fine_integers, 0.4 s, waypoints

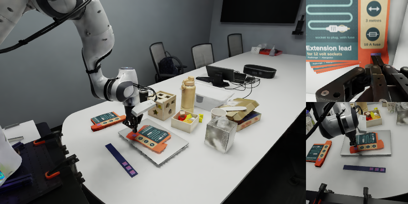R 555 26 67, 4 -3 -100, -99 -15 -3, 3. Camera 123 -661 629, 57 69 -44, 77 -64 -2
55549,2576,6703,-23820,20405,-721,337

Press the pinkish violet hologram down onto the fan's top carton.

55647,2598,5342,-23888,20455,-786,390
